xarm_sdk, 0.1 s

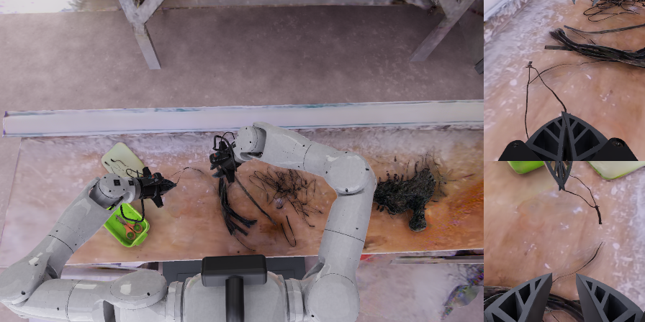R 414 62 118, -13 57 -81, 98 21 0, 23. L 375 215 88, 27 -62 -74, -91 -41 2, 1. Camera 42 -8 1271, 33 -2 -94, -3 -100 1
right.set_servo_cartesian([413.8, 62.3, 118.5, -179.8, -35.6, 102.1])
right.set_gripper_position(221)
left.set_servo_cartesian([375.4, 215.0, 88.4, 178.8, -42.2, -64.8])
left.set_gripper_position(10)

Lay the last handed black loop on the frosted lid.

right.set_servo_cartesian([402.0, 0.2, 134.9, -179.1, -35.7, 90.8])
right.set_gripper_position(356)
left.set_servo_cartesian([397.3, 253.4, 79.8, 178.1, -41.3, -44.4])
left.set_gripper_position(0)
